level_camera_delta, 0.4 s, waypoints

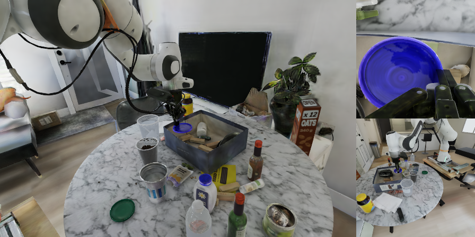R -39 414 762, 1 100 -3, -62 3 78, 3. Camera 574, -3 46 89, 100 7 0

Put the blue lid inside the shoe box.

R551501480503499502498
